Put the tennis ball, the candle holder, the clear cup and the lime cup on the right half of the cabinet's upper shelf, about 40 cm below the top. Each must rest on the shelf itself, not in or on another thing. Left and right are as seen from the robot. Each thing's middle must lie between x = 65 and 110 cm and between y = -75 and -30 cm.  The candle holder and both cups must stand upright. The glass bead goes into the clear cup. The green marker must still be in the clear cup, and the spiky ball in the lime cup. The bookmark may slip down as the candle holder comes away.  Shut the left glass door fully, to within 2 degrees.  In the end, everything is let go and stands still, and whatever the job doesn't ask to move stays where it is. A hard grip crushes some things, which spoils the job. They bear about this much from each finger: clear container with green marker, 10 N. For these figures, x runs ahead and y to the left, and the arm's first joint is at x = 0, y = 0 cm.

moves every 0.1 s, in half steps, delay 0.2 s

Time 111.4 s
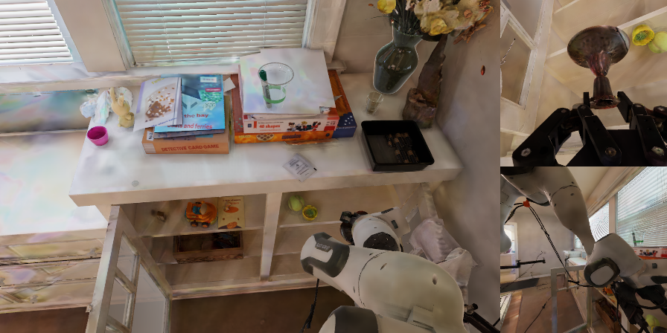C553 R586719366526576560408501539041e543600255

R514578521500498500490
R514582523
R516588526
R516594539504498499490
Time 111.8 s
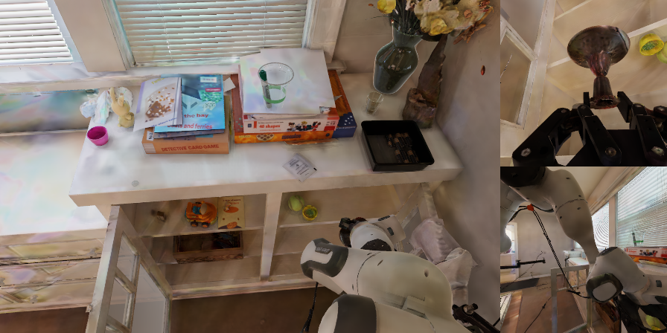C553 R588731367526577559408501540041e546609260

R519594553
R517588560505498496490
R516578575507496495490
R512570589507494495490
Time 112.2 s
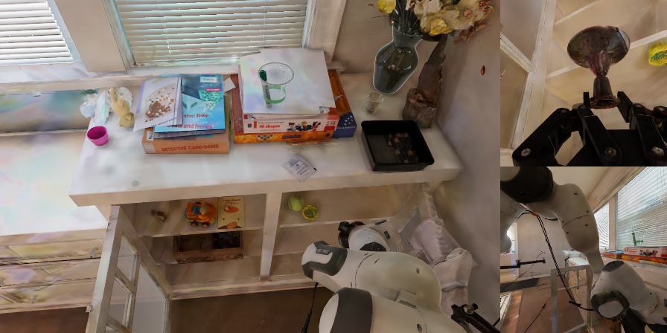C553 R590743370526577558409500541041e549619265

R510558588507494495490
R508554595507494495490
R507552599505492496490
R506546589504492494490
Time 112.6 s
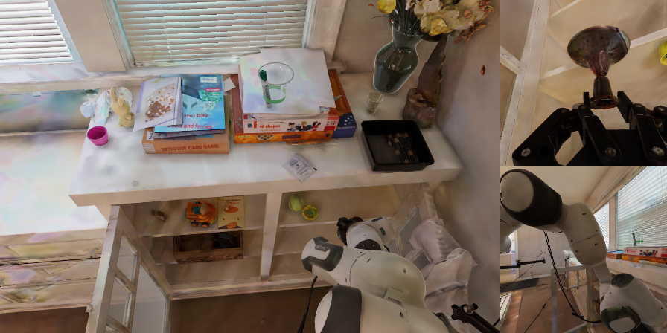C553 R593751379527574561409500541041e550633270

R507546591504492494490
R505546587502494495490
R502542573502494495490
R504538566501494496490
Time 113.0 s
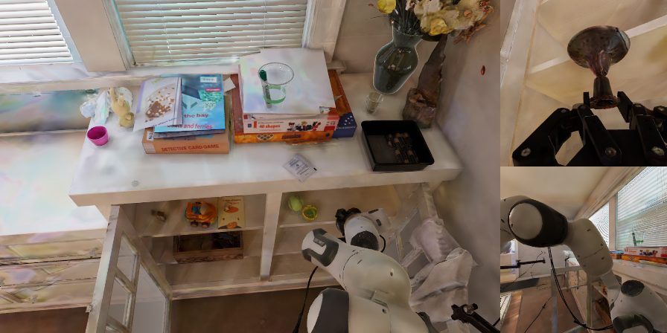C553 R595755390527572564408499540041e549644272

R503534558501496496490
R501528544
R499526540
R496526535
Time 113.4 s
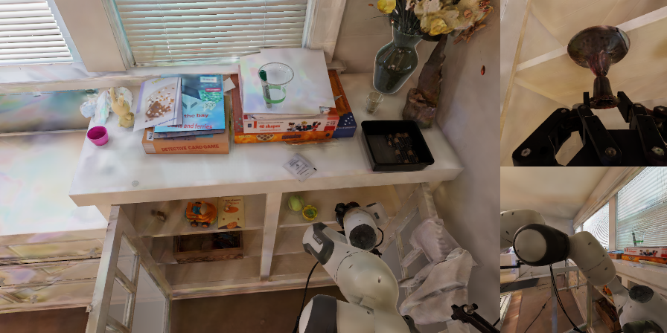C553 R596759398526571565408499538041e548656273

R494524530
R493524528
R492524524
R491524522
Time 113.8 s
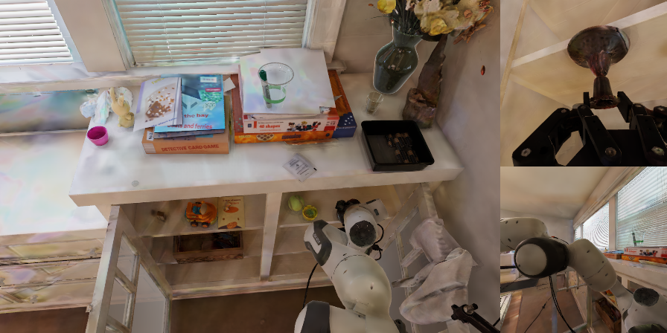C553 R598761403527570566407501537041e546664272

R490526519
R487528517
R486526514
R485522512
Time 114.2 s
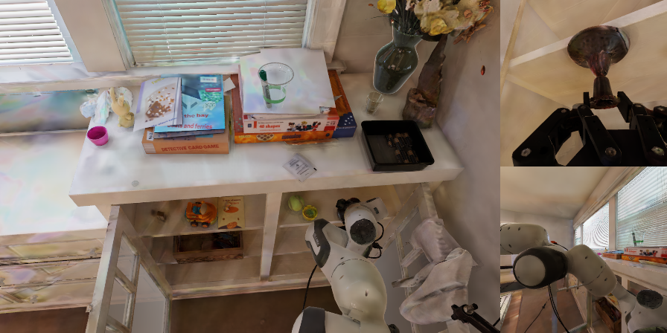C553 R599763405527570566407501537041e546671271

R482516509
R481514507
R480512505
R482514504
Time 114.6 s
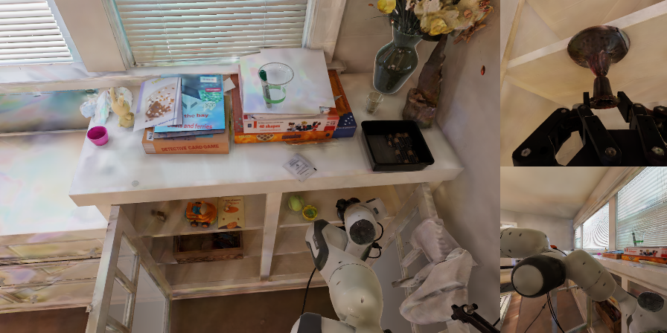C553 R600764406527570566407501537041e545676270

R484512502
R487512500
R492512496
R498512494
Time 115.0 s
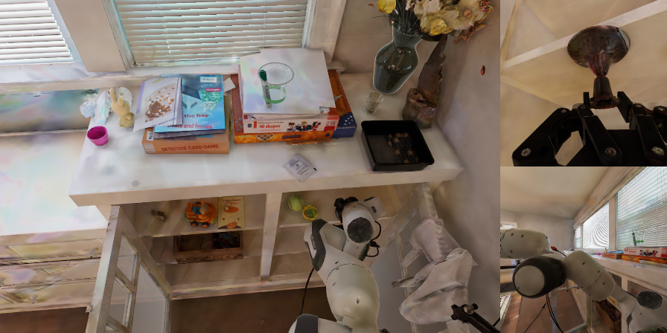C553 R598764407527570566407501537041e544677270

R500510494
R500510494
R500510494
R500510494
R500510494
R500510494
R500510494
R500510494
R500510494498500501527
R500510494498500501527
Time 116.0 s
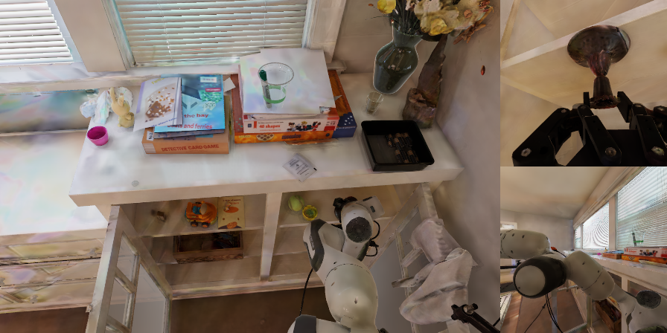C553 R598764407527570566407501537041e544677270

R499506490498500501527
R499492492500500500521
R501468496504500499512
R501450497506500498500
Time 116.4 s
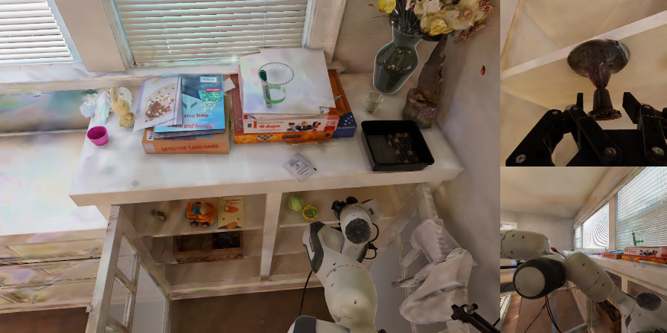C553 R597769405526573564407501537060e544678270

R501440496506500498500
R497434492506500498500
R492430484
R488428477
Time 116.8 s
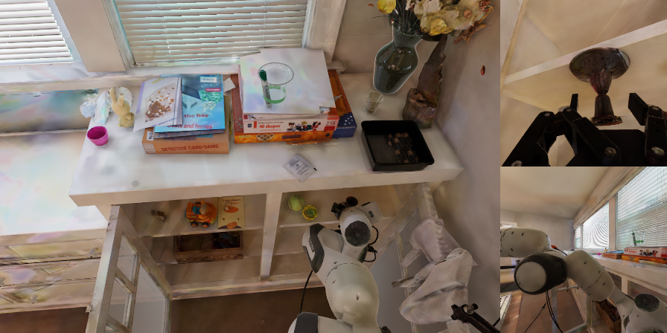C553 R597769403526573563407501538068e544674271

R480422456500498500500
R474416437497496499500
R466410421494496500500
R462406410492494501500
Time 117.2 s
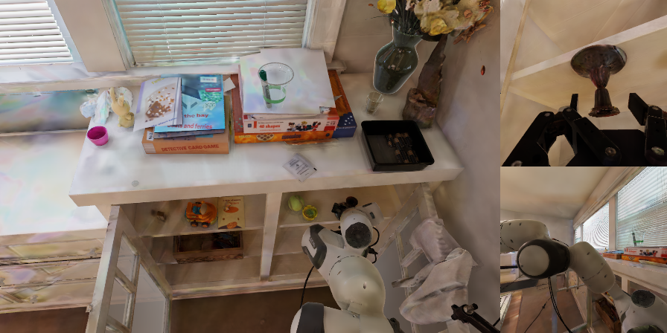C553 R596765400527573563408500539068e545663273

R461410414492494501500
R454410410492492501500
R449410408493492498500
R443408405493490498500
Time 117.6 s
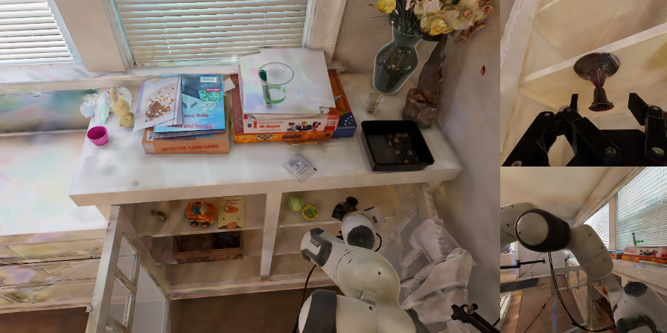C553 R592759390525576560408499539068e547646273

R456420429497492497500
R447420434497490497500
R440422438497488497500
R431420435496486495500
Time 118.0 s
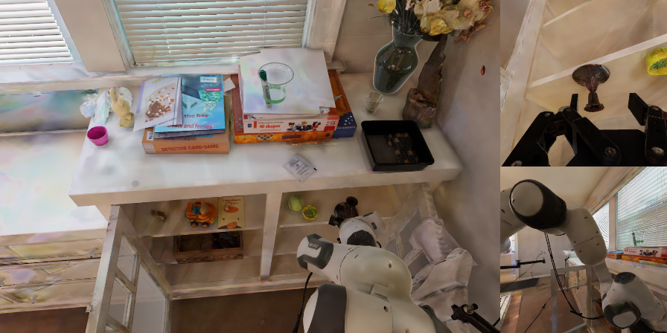C553 R586754380523579556407500538068e546631271

R444426450500486494500
R435426455500484494500
R427428460502482493500
R416430460502482493500
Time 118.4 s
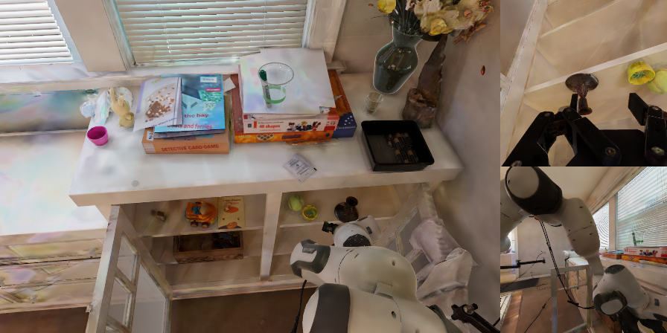C553 R579750372520582554406500535068e544622268

R432434471502484493500
R429434472501484491500
R427434473501482491500
R419432469501480491500
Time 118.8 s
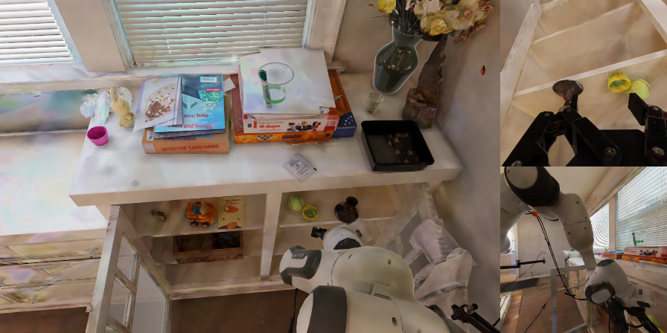C553 R567747366516584553404500529068e541614266

R439436477504484492500
R438436475504484492500
R434434475504484492500
R422434470503482490500
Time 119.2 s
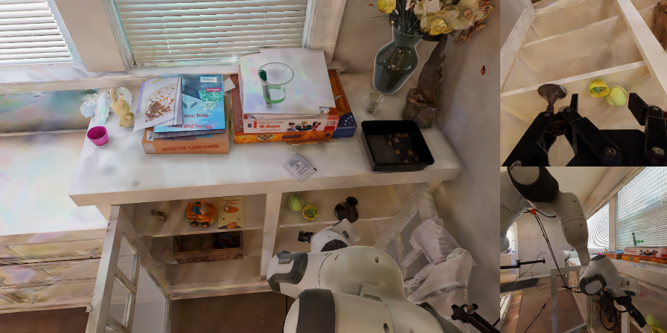C553 R556745363512585551403501522068e536609264

R435438478506484492500
R433436477504484492500
R434436476504484492500
R427434473504484492500
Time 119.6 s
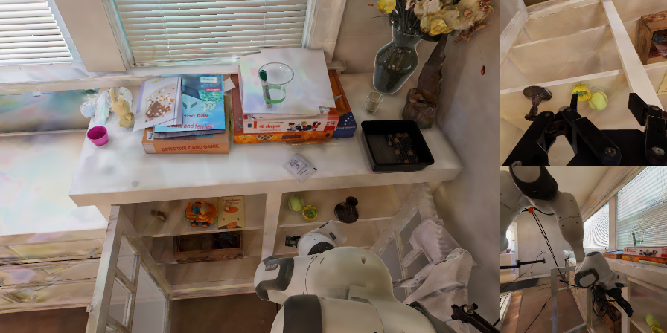C553 R544742358509586550401501515068e531604262

R442438480504486492500
R439438477504486492500
R436438476502484493500
R426438471502482493500
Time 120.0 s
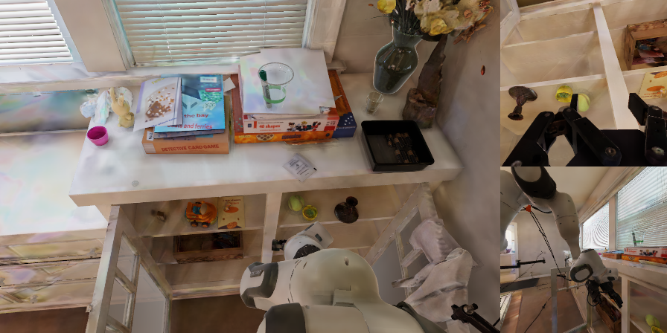C553 R534739354506587549400502509068e527600260

R443442478502486493500
R441442476502486493500
R436442474500484494500
R424440472500482494500
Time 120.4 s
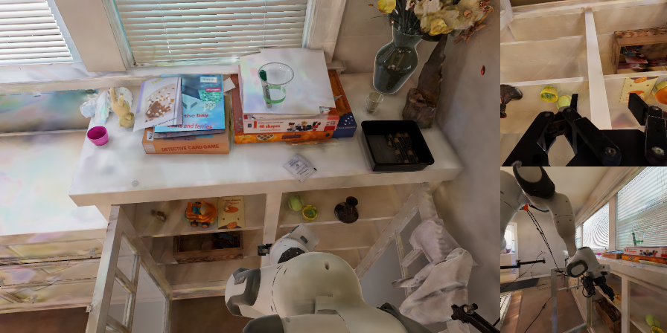C553 R523736350503588548400502502068e521596257

R441444478501484496500
R437442478501484496500
R436442476501484496500
R427440473500482494500
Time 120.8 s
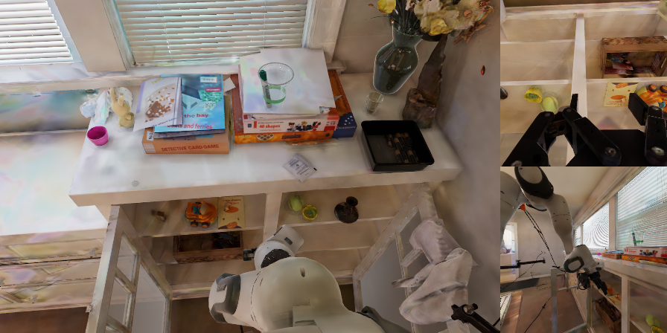C553 R512734346500589546400503495068e516593254

R440444479502486495500
R433442479502484495500
R430442476501484497500
R423442474501482497500
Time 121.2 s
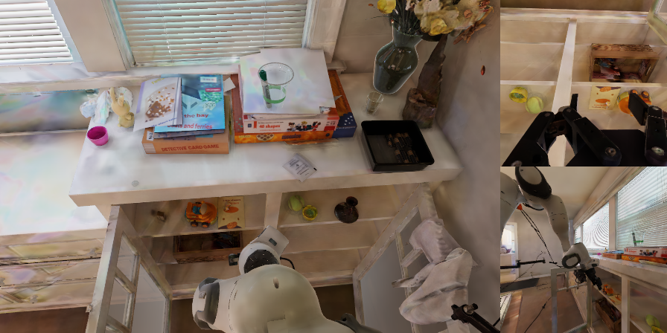C553 R501732342499590543401504489068e510589250

R438444481501484497500
R435444478501484497500
R431444478501484497500
R419442473502482499500
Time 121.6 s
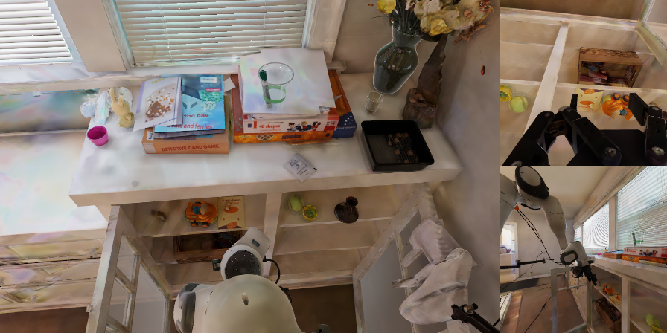C553 R491729338496591540402504483068e504587245

R431446480504484501500
R429446478503484501500
R428448477503484501500
R417446474501484502500
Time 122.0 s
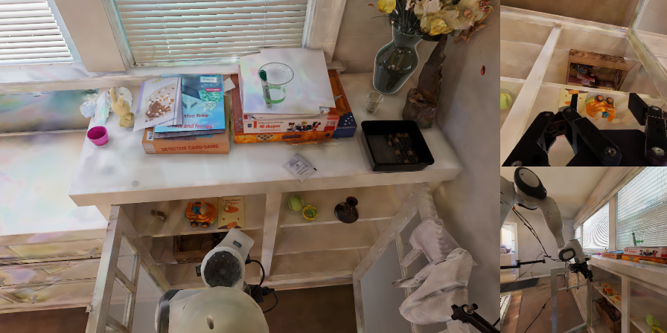C553 R480726334495592538403505476068e499585240

R429448480501488502500
R424448478501488504500
R420448477501486504500e502476457
R409446475501484504500
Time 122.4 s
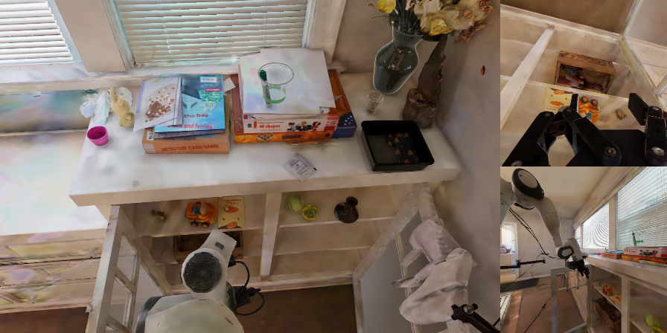C553 R472724330494593536405505469068e495583236

R426450483501488504500
R422448483501488504500
R416448483499486504500
R402446481499484504500
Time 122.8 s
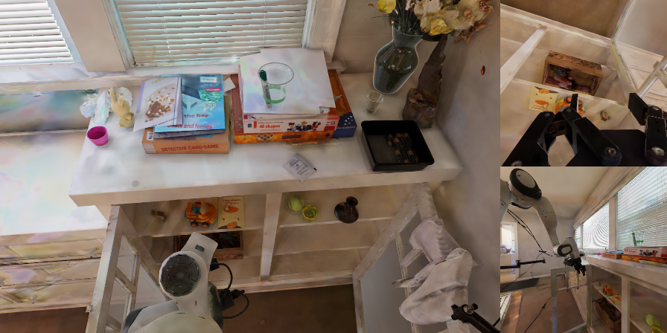C553 R460721325492594533407505463068e493582231

R418450491502486506500
R416450491502488506500
R414450490501486504500
R402446486499486504500
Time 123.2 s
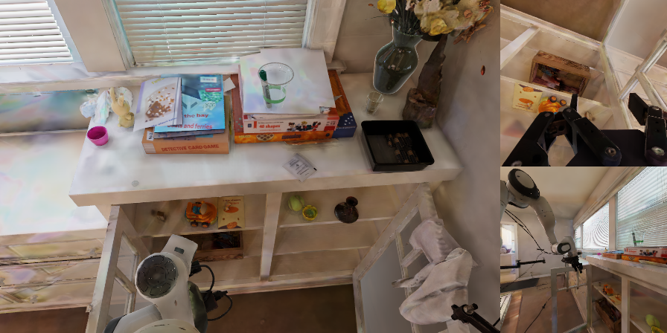C553 R451719321490595530409504458068e492581228

R416450491502488506500
R412448491502488506500
R409450489501486504500
R398448487499486504500
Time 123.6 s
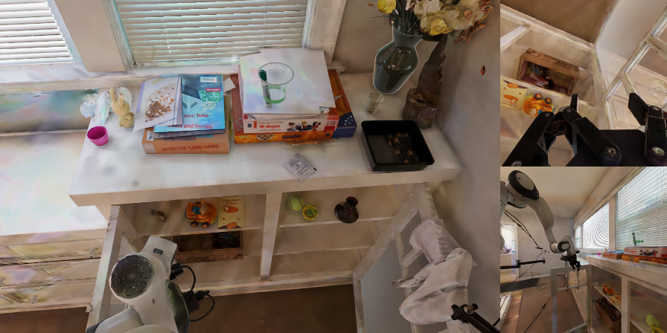C553 R440717317489596527412503453068e490580226

R413452493499488504500
R406454493501488504500
R402456494501488504500
R389458492501486502500
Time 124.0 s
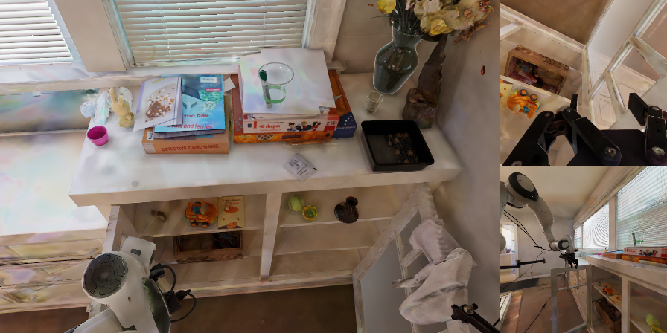C553 R429714314488596524415502448068e488581225

R406464497501490504500
R402466498501490502500
R397466498501490502500
R391464496501488502500
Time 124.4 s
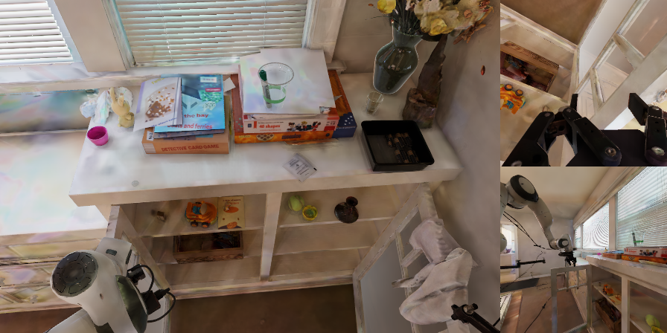C553 R418711311488597521418502443068e486581224

R402464498501490504500
R409466500503490503500
R418470503503492503500
R425470503501492504500
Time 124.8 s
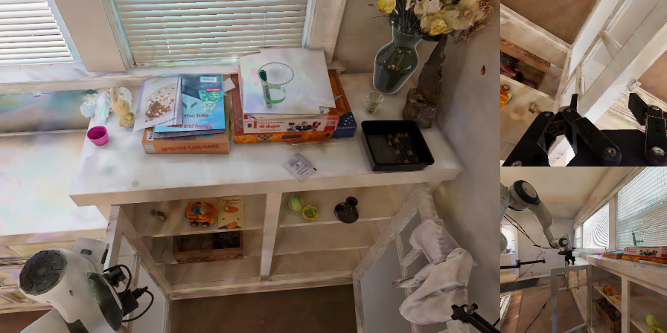C553 R407709309488597519420502440068e482583224

R429470502501492504500e486510509
R435470502501494504500
R442472503502494506500
R450472507504494505500
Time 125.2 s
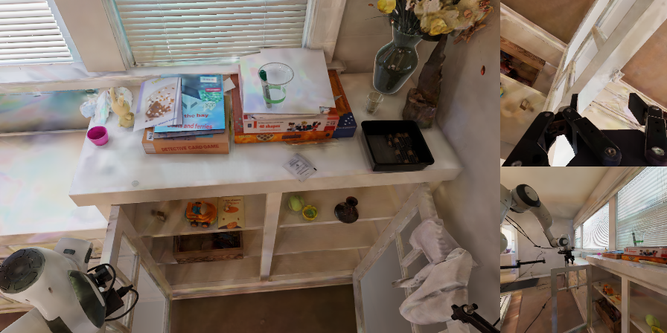C553 R401708308489598518422502438068e479585224

R454472508504494505500
R453472506502496506500
R453472504502496506500
R457472504502496506500
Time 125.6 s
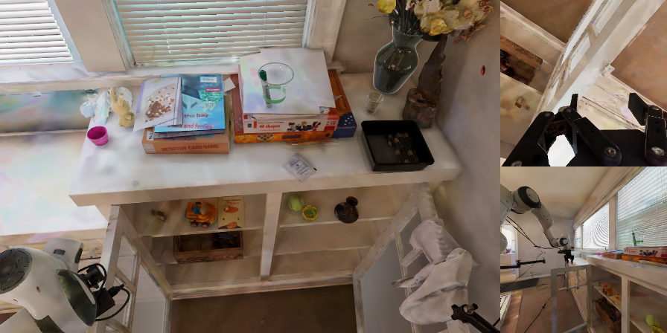C553 R397707307489598517423503437068e478586225

R461474505502496506500
R466474506502496506500
R468476507502496506500
R470474506503496508500
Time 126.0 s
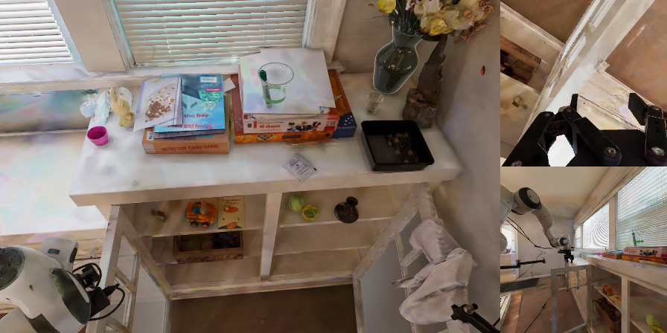C553 R395707307489598517423503436068e477586225

R470474506503496508500
R476478504502498506500
R484484502
R492492501
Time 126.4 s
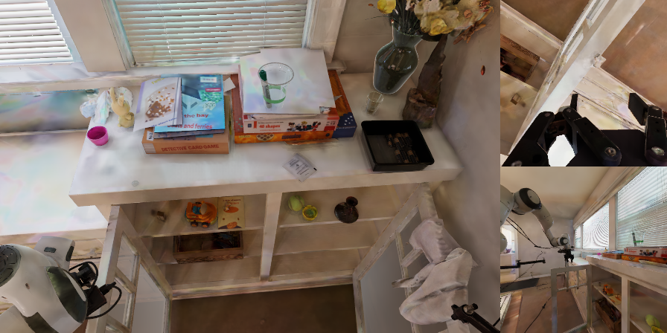C553 R393706307488598517423502436068e476587225

hold
hold
hold
hold
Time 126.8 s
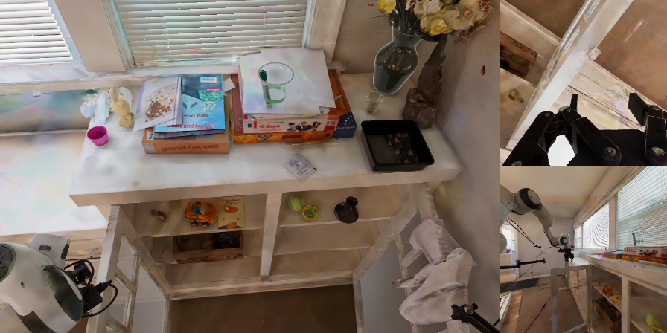C553 R391704308487598518423501436068e476587225

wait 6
R501530497500498500460
R501558497500498500460
R499584498501498502460
R495598504503498503460
R505588509503500503460
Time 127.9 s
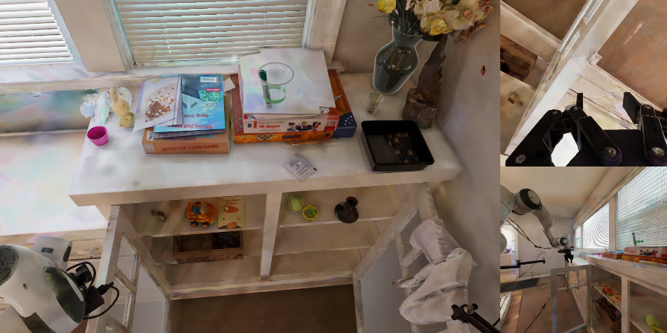C553 R392707307488598517423501436051e476588226

R517570511505500502462
R524540513506500504472
R527518512504500505481
R535504509505500507490
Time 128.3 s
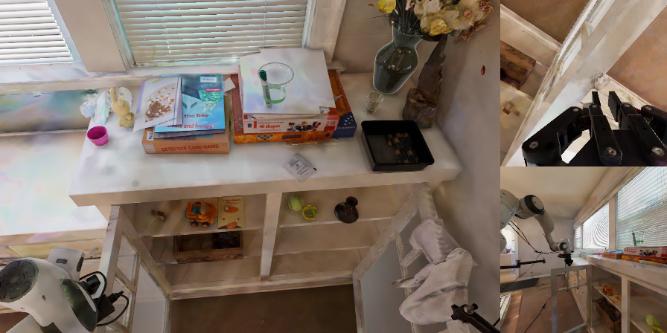C553 R393720307488598517423502436015e472592228

R543498508505502507500
R561496506507504508500
R581496508509508507500
R600496514512510509500
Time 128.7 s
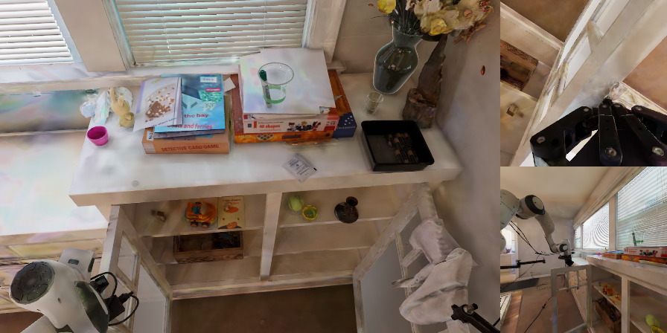C553 R397722308487597519422501437000e472592229

R612498518512514509500
R606498518511512507500
R607500522511514507500
R603500523513514506500
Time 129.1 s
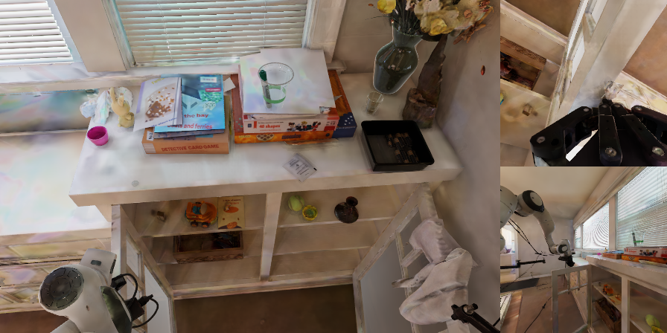C553 R408722311484596524419501442000e477589229

R590500521511512507500
R588500526511514507500
R588500535513514506500
R578498534513514506500
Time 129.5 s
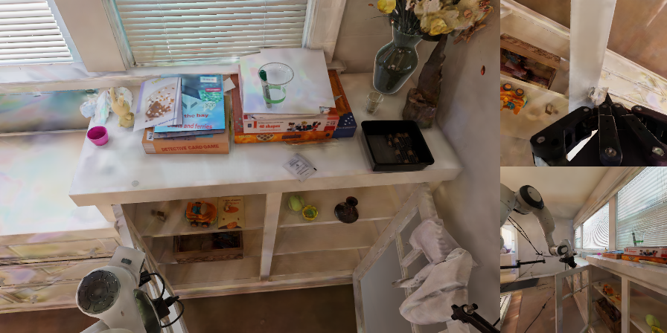C553 R420722315483594530415501448000e480586230

R576498541513514506500
R576498547513516506500
R568498544513514506500
R567500551513514506500
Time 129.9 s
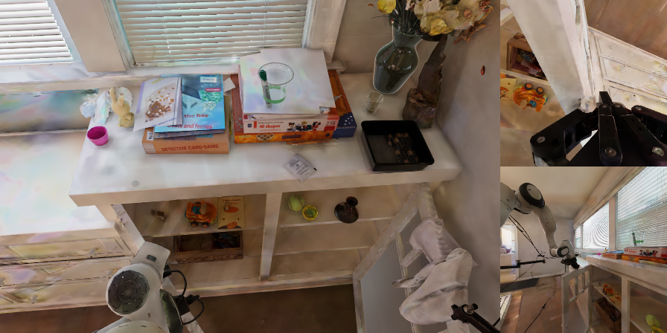C553 R433723323483591537410501456000e484586233

R566502562515514505500
R559504560514512504500
R557504571514512504500
R554506581516512503500
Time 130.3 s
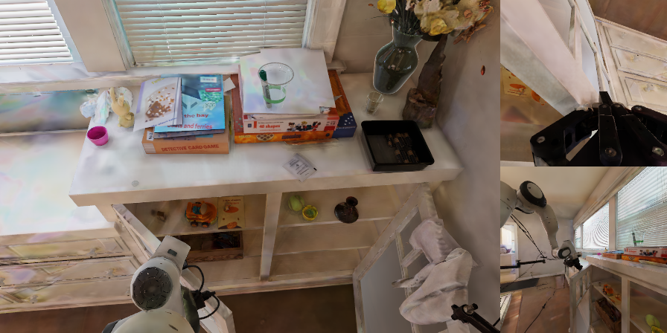C553 R442722330484589543407500463000e487587236

R542504578516512503500
R537504589516510503500
R534506596518510504500
R528506592517510505500
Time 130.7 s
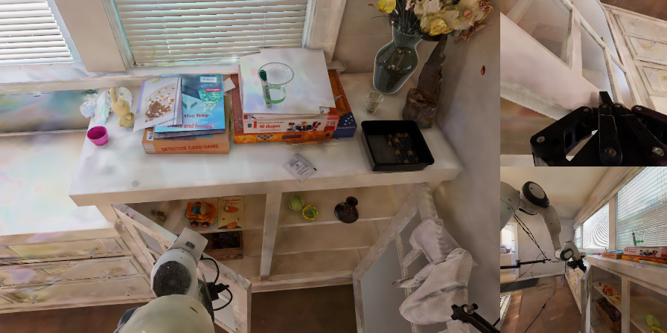C553 R451722339486586548404501470000e489589241

R524506600518510504500
R523506607518508502500
R515506597516508503500
R511506598516506503500
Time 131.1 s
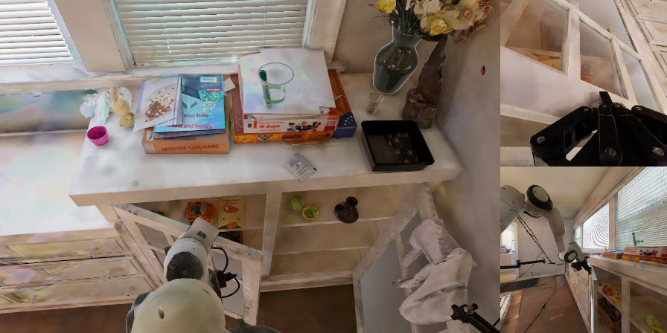C553 R457723350487583554403501476000e489593246

R507506593516506503500
R501506576514504504500
R499506568514504504500
R495506559512502504500
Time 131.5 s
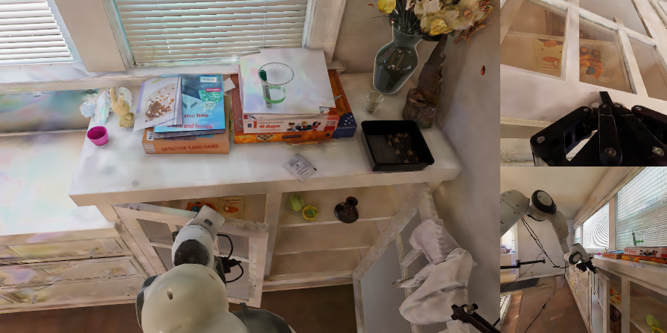C553 R460723361489580559402501479000e489598252

R494506555510502503500
R493506545510502503500
R493504541508502504500
R492504537508502504500
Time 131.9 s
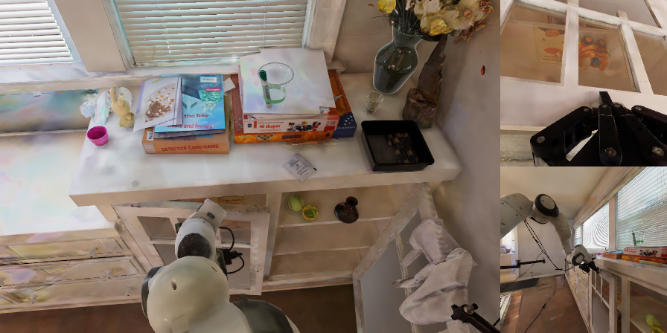C553 R461723368489578562402502481000e488602255

R493502534508502504500
R493502534507502502500
R493502534507500502500
R494502532507500502500
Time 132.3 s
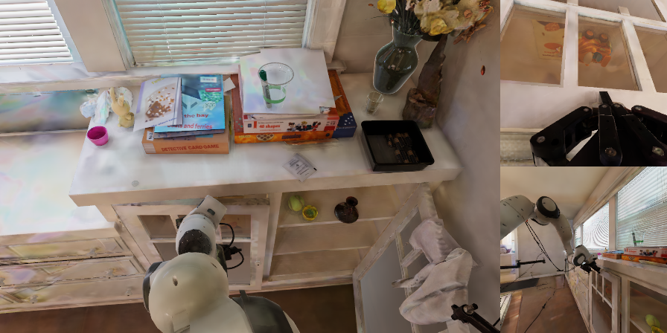C553 R461723372489577563402501482000e488604257

R496504525507500502500
R497504520505500502500
R495502517
R495502515
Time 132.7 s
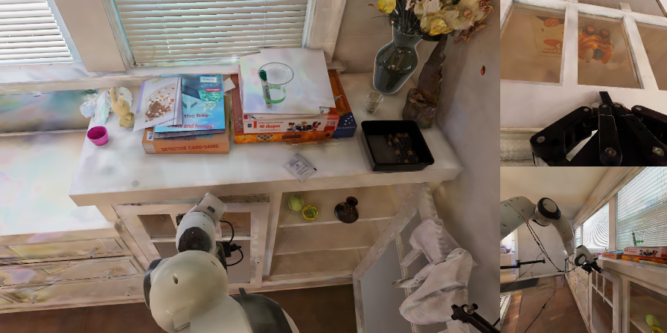C553 R461724374489576564402501482000e488605258

R492500513
R493500511
R494502508
R496500508
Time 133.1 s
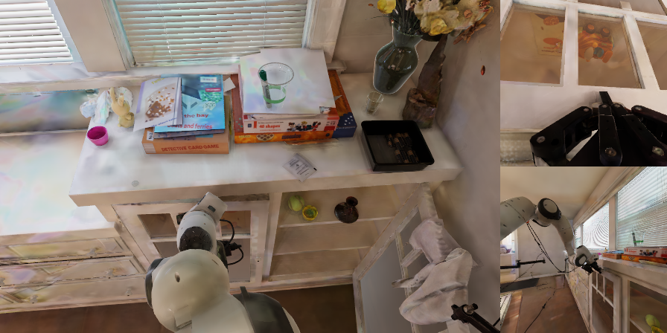C553 R460724375489576565402501482000e488606258

R498498507
R500496506
R500496506
R500496506
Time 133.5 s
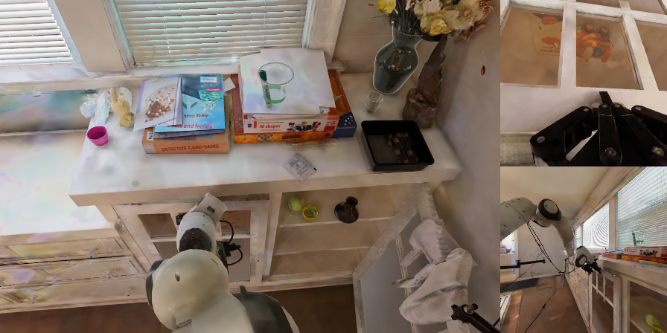C553 R460724375488575565402501482000e488607259

R500496506
R500496506
R500496506
R500496506
R500496506
R502486480502500499540
R504474452502500499540
R507470440502500499540
R499440424490500497540
R487412409481498494540
